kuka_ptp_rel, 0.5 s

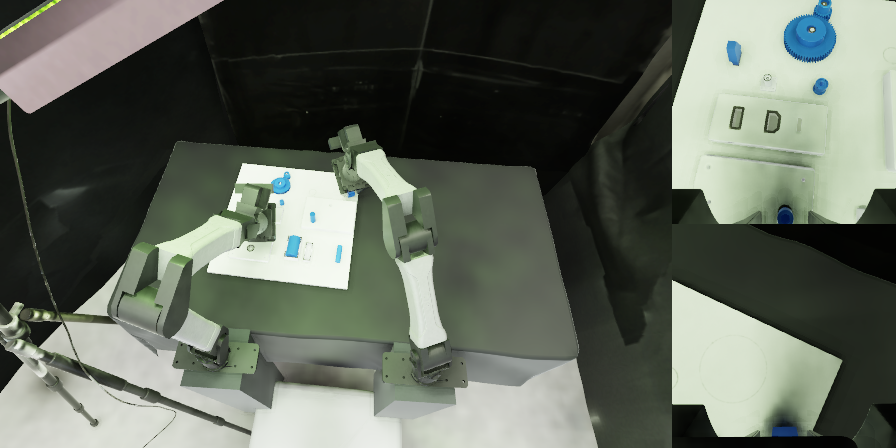R joints 22 136 116 -44 0 0, 489 -54 26, 41 16 -90, 37 -93 0, 40. L joints -16 85 46 -17 -11 -16, 318 183 36, 58 4 -81, 6 -100 0, 39. Camera -170 -43 932, 52 3 -86, 6 -100 1

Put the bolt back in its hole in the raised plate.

R: PTP_REL {A1 -2.81, A2 -11.68, A3 -8.12, A4 -4.13, A5 1.22, A6 2.10}
R: GRIP(39.5)
L: PTP_REL {A1 0.00, A2 -0.05, A3 -0.18, A4 -0.04, A5 0.28, A6 0.50}
L: GRIP(38.2)
